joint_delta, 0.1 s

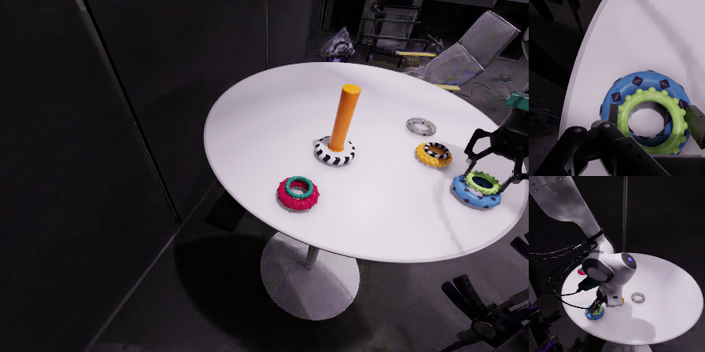R joints -11 27 -9 -131 36 131 21, 414 -84 45, -19 46 -87, 94 35 -3, 65. Camera 274 526 464, 62 -29 -73, -42 -91 1

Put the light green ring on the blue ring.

R499492504484519512483481
